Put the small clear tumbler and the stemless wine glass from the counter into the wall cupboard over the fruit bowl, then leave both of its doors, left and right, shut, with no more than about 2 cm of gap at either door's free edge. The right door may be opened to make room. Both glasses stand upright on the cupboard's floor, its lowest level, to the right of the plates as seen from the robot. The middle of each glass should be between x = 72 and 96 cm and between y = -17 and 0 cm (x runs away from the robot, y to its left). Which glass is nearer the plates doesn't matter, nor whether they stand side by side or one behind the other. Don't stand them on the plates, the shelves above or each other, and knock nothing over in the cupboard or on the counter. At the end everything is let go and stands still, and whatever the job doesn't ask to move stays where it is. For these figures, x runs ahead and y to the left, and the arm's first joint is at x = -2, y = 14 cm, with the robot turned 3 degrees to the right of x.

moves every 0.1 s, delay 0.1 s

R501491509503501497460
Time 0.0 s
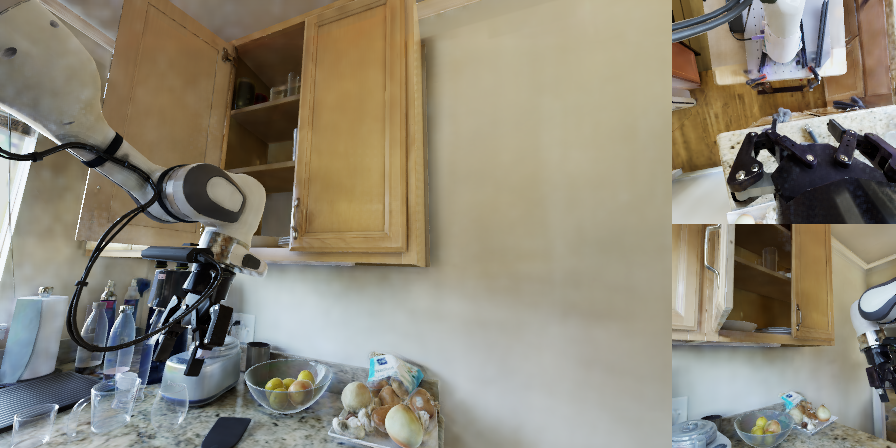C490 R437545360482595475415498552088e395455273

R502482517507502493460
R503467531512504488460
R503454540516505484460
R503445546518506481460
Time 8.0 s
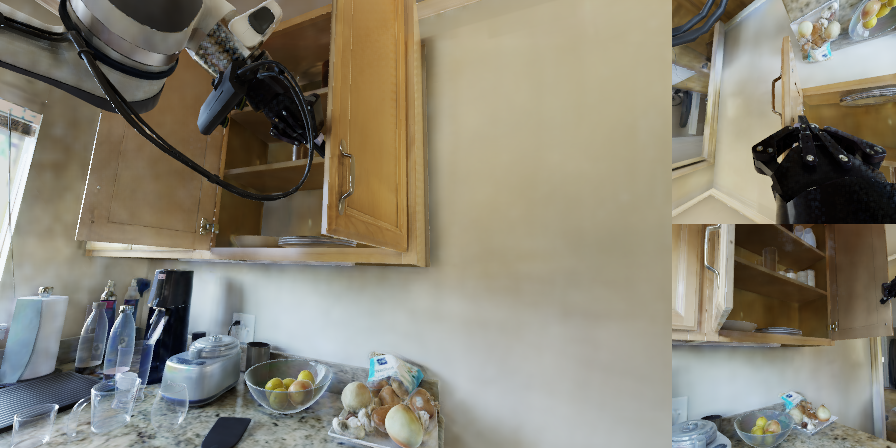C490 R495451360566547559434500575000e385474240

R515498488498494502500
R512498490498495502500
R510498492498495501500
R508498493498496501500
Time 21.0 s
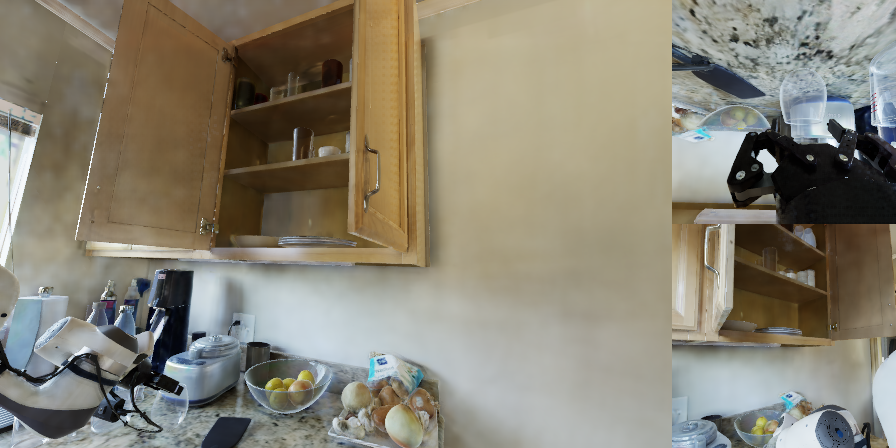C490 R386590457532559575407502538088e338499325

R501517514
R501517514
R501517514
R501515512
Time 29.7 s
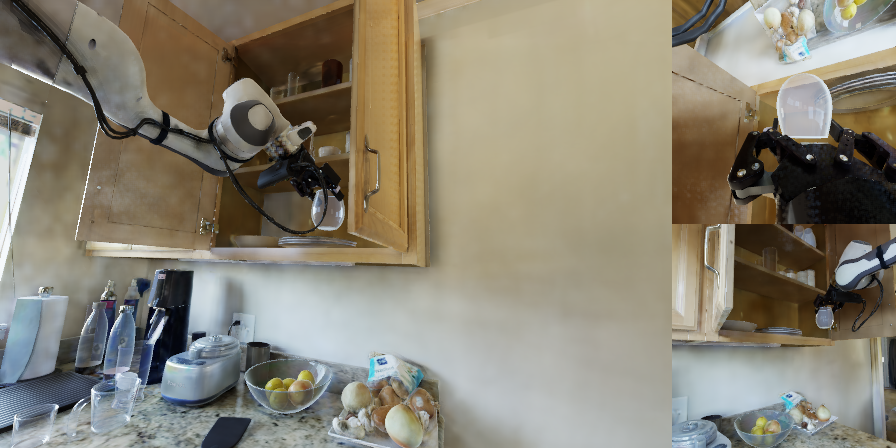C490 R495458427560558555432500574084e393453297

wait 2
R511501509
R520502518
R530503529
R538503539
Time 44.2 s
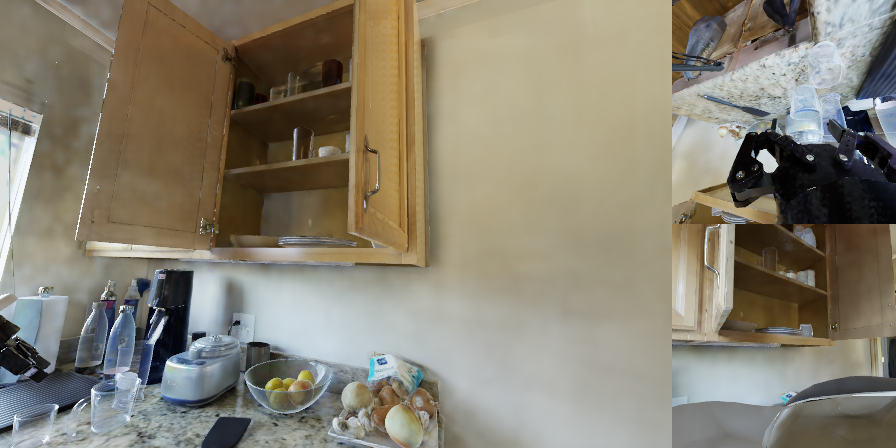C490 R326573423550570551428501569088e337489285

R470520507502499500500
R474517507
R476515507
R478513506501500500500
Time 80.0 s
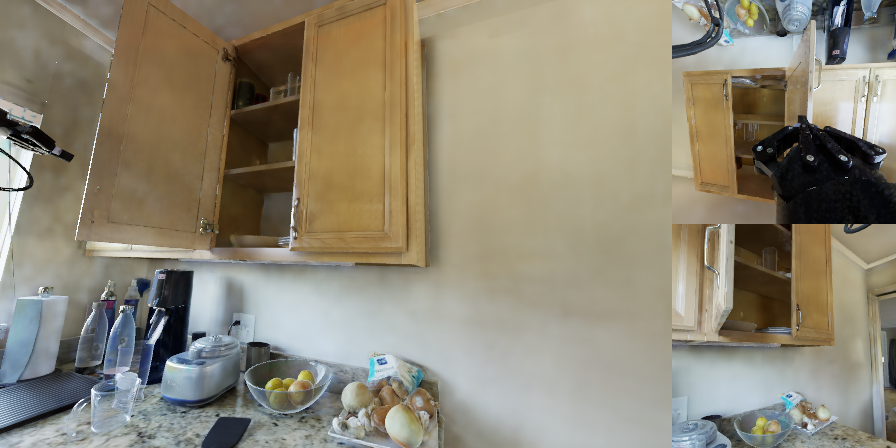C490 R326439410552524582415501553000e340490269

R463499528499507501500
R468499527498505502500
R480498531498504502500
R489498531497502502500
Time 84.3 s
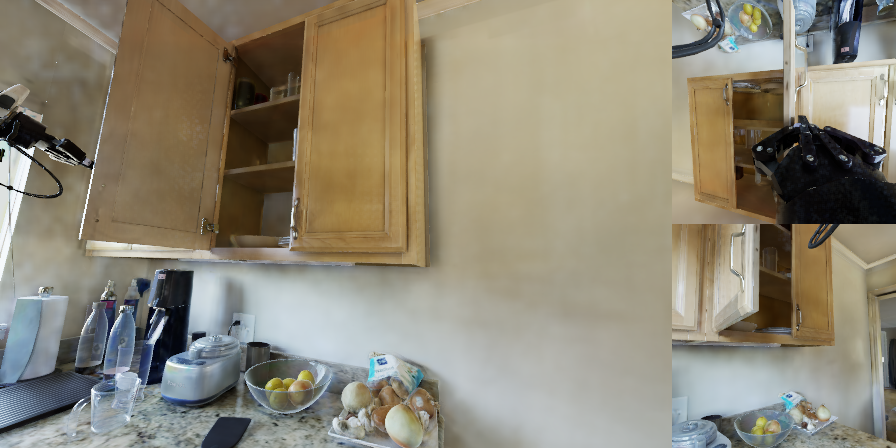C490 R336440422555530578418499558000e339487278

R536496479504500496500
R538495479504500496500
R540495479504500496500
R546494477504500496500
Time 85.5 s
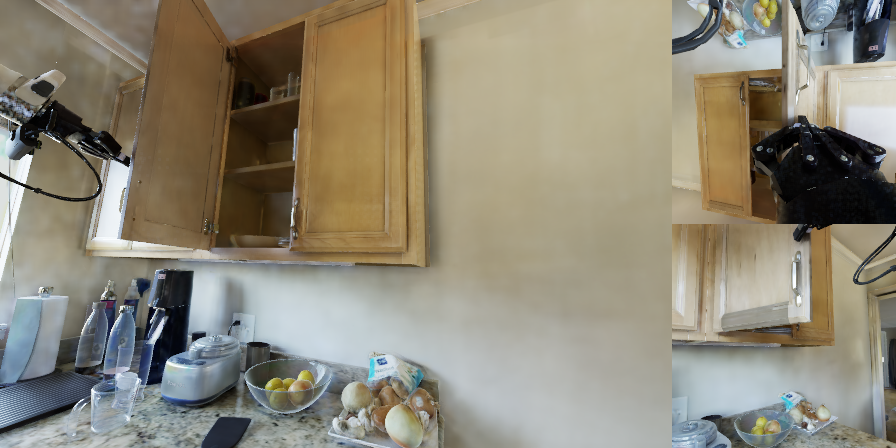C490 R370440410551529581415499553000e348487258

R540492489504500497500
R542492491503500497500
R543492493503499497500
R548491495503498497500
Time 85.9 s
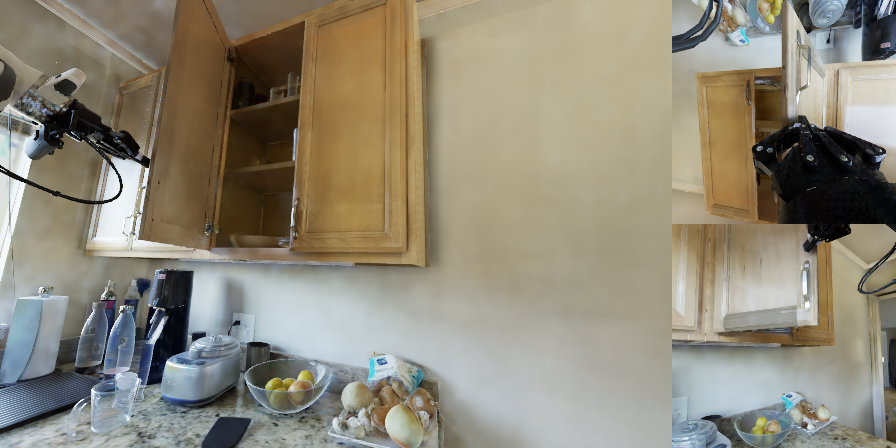C490 R382440409550529582415499552000e351486255

R540492496503498497500
R541492500502498498500
R541492504502498498500
R545492507502497498500
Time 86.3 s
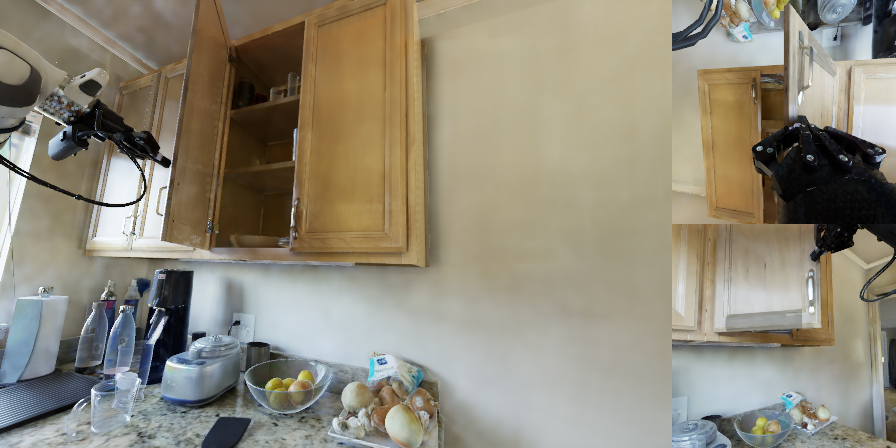C490 R394440409549528583414500551000e354483254

R537491506502498498500
R539491509502498498500
R539491512502497498500
R542490515503497498500
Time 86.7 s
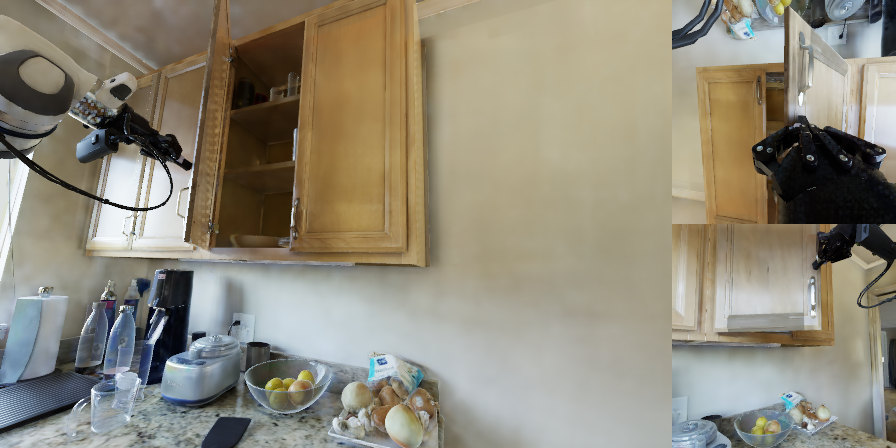C490 R406440411547528584413500549000e358478255

R535490513503498498500
R536490516502498498500
R536490519502497498500
R540489521502497498500
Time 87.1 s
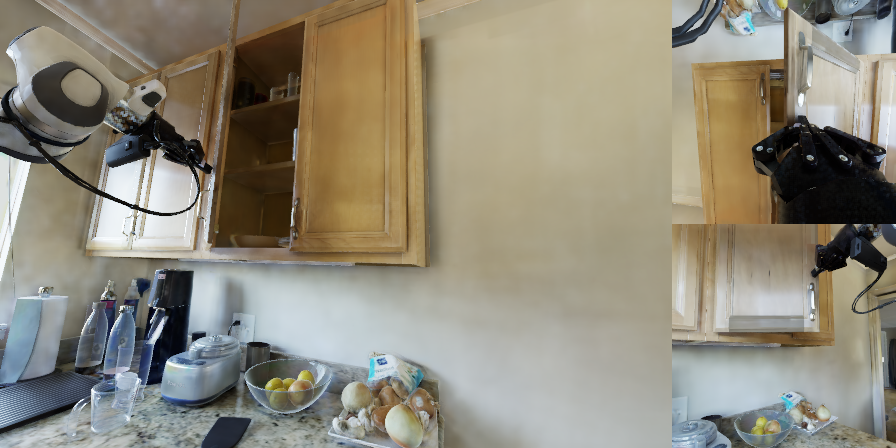C490 R417441416546528584412500548000e362472259

R533488518502497498500
R533487522502497498500
R533485525503497498500
R536484529503497498500
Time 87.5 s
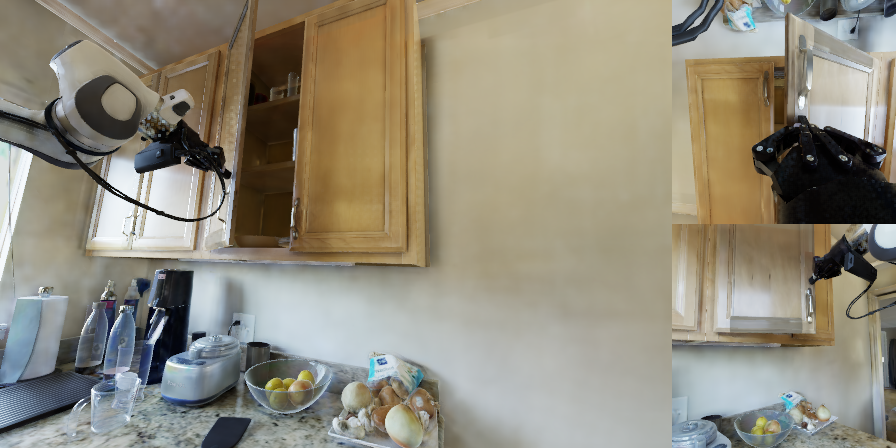C490 R427442422544528585411500545000e368466264

R530483524503498498500
R531483528502497498500
R531483531502497498500
R533482534503497498500
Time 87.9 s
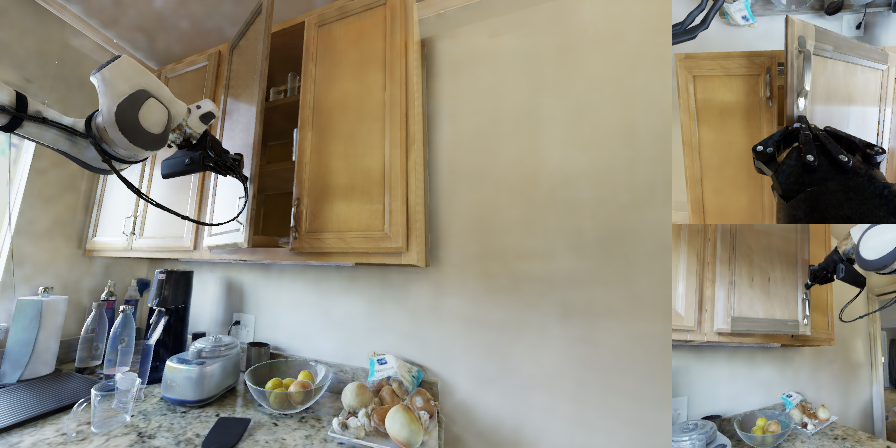C490 R436443430542529586410500543000e375461271

R528482529503498498500
R528482532503497498500
R529481534503497498500
R529480535503497498500
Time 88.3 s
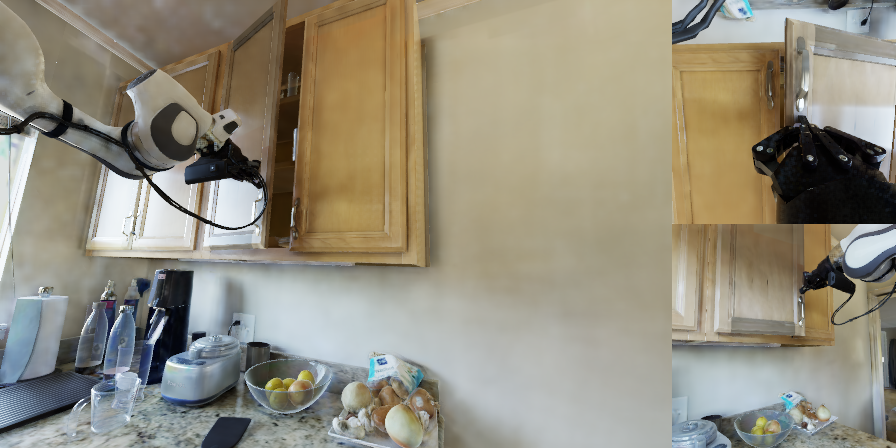C490 R443443438540529587409500541000e382456279

R532480539503497498500
R533480541503497498500
R526480532504498498500
R519480523504498498500
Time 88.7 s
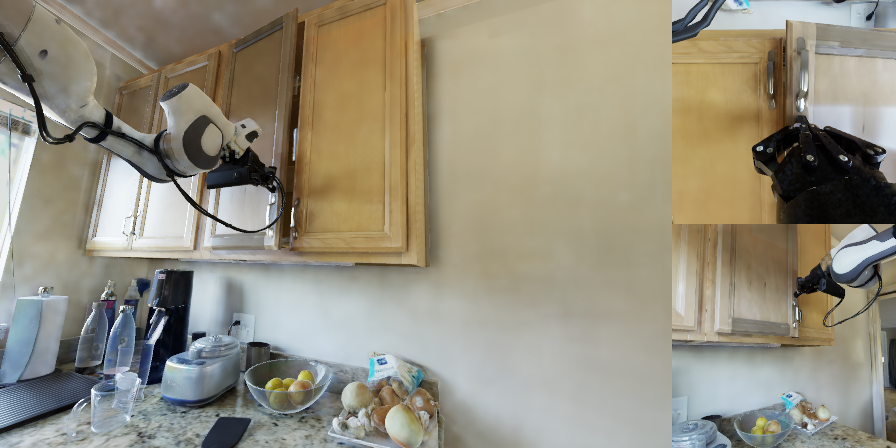C490 R451443449537529588408499539000e390453287

R512479514504499497500
R507478508503500497500
R505478504503500497500
R505479503503500498500
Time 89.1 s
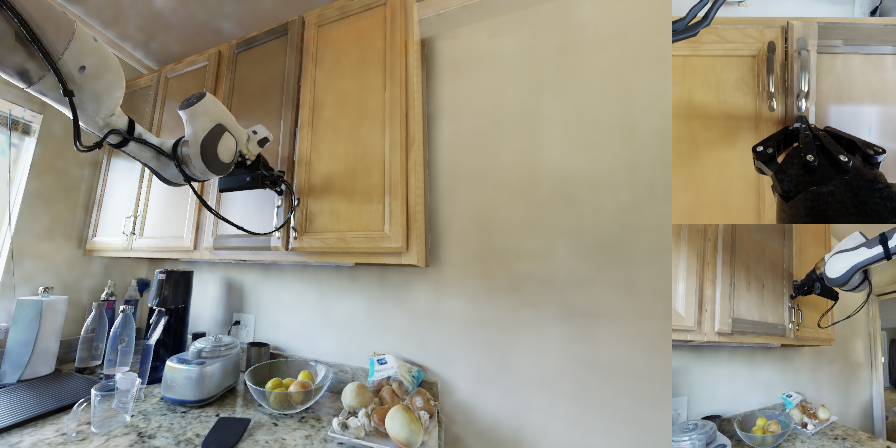C490 R453443453536529589407500538000e394452292

R505481503503501498500
R505482502503501498500
R504482501503501498500
R500482490503501498500
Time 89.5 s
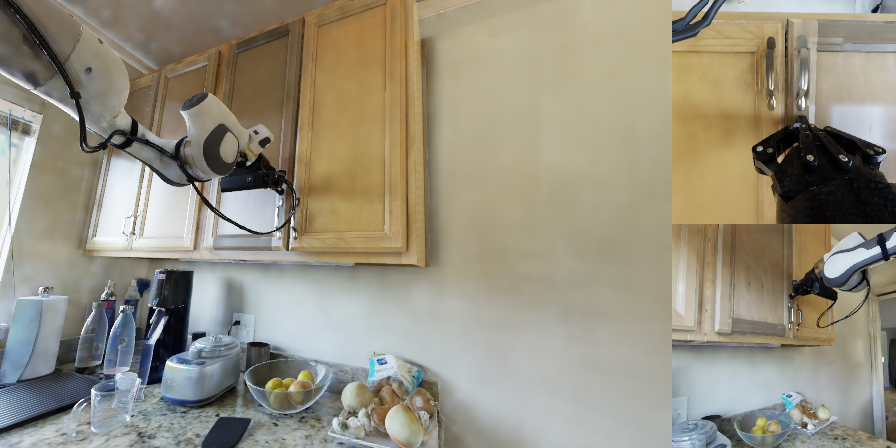C490 R454442454536529589407500537000e395452293

R496482480503501498500
R490482466503501498540
R486484453503501499540
R484487446503501499540
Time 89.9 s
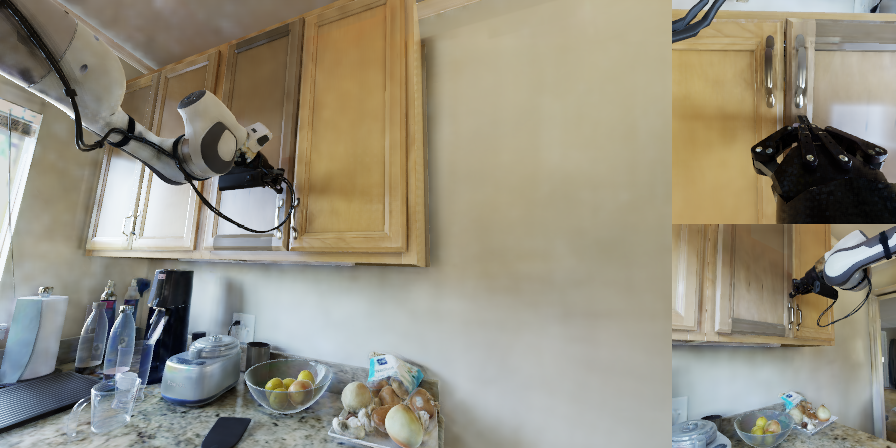C490 R452441451536528589407500537012e393453290

R485489445502501499540
R488492449501502499540
R491493455501502499540
R493494462501502500540
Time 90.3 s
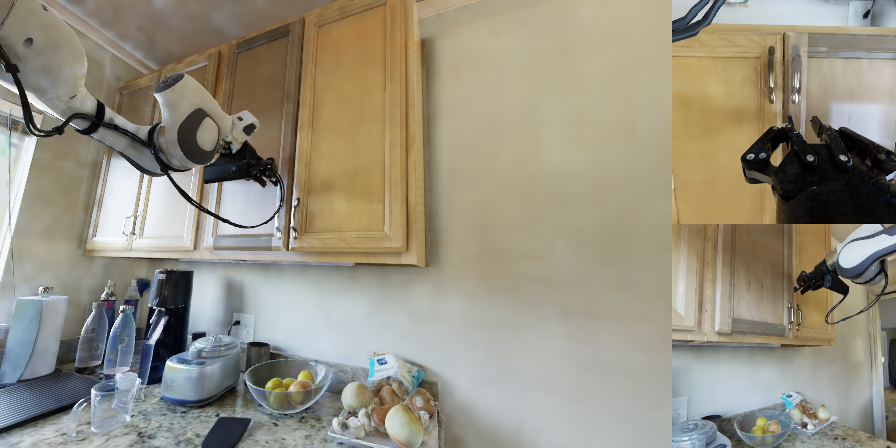C490 R447440440536527589407501537048e389454280

R495494468501501500540
R497493473501501500532
R498492476501501500523
R498492477502501500514
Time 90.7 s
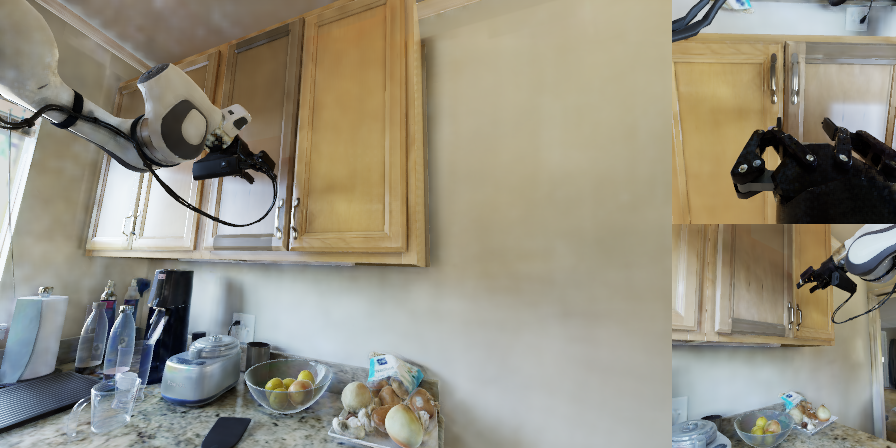C490 R445440435536527589407501538083e386456275

R498492478502501500505
R498492478
R499491480
R500491483
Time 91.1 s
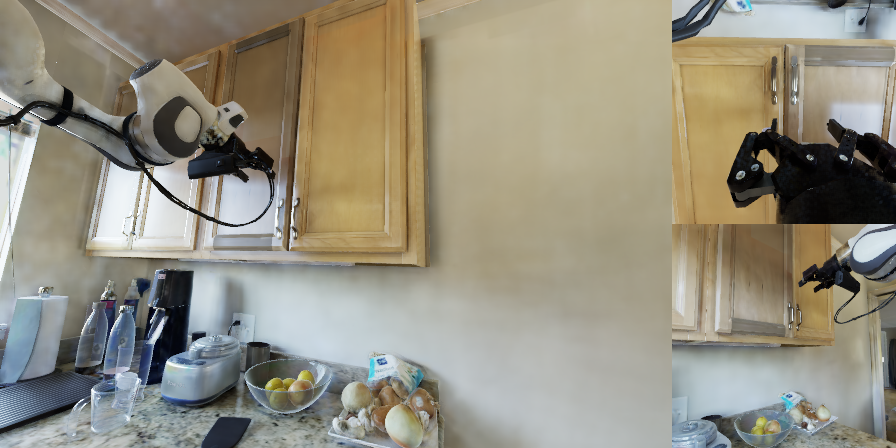C490 R444440432536527589407500538088e385457272

R501491485
R502491487
R502491488
R501492490
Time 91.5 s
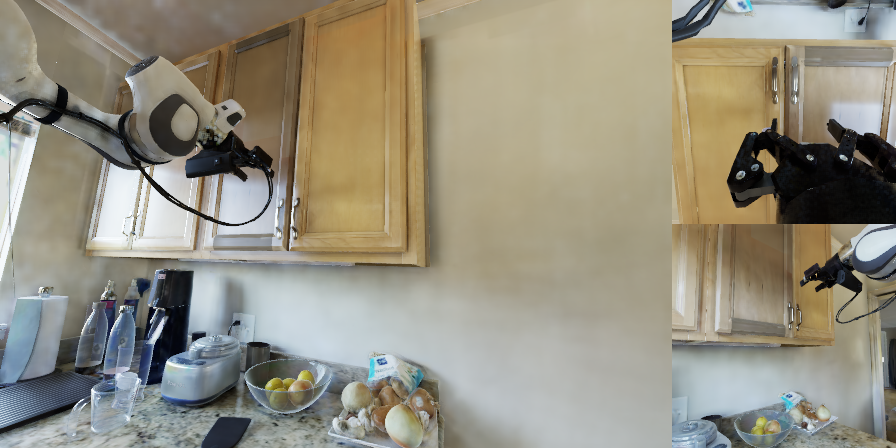C490 R444439430537526589408500538088e384457271

R500494493
R499497496
hold
hold
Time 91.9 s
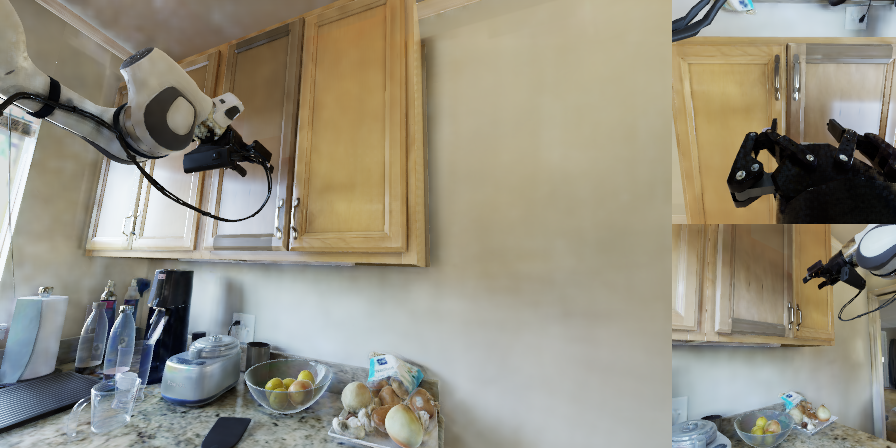C490 R444438428537525589408500538088e383458269

R501501502
R501501502
R501500502
R501499502
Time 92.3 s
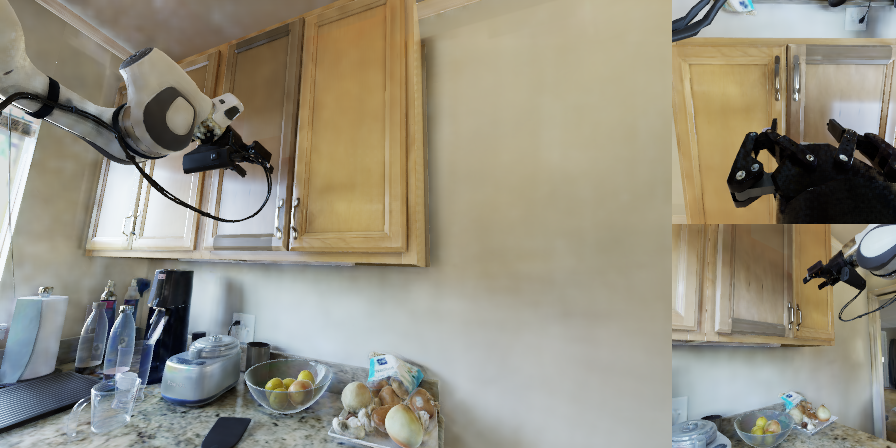C490 R444439428537526589408500538088e383458269

R501499502
R501499502
R501499502
R500499502
R500498502
R500498502
R500498501
R500498501
R500497501
R500498501
R500498501
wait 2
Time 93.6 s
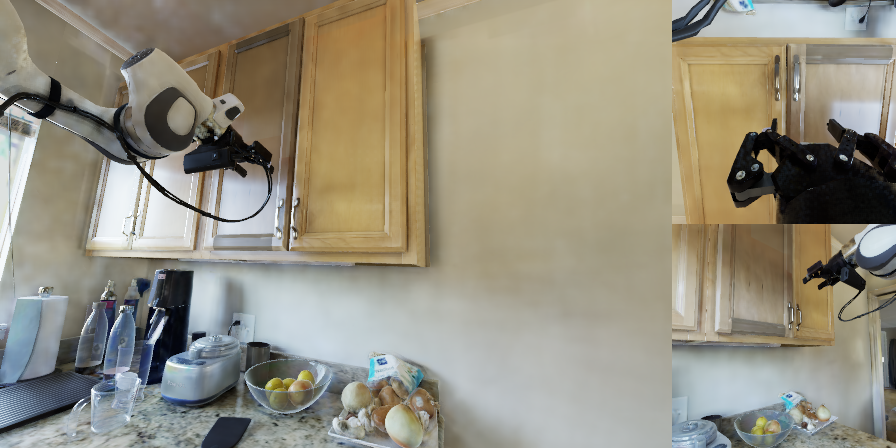C490 R444438428537526589408500538088e384458269

hold
hold
hold
hold
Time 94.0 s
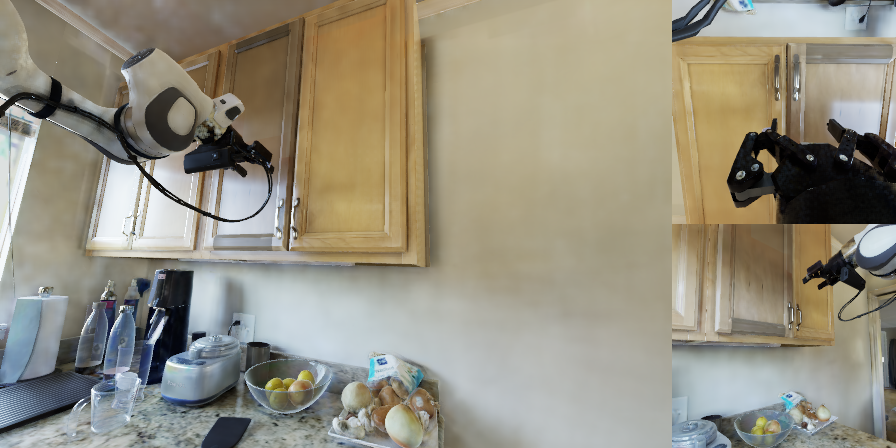C490 R444438428537526589408500538088e384458269

done
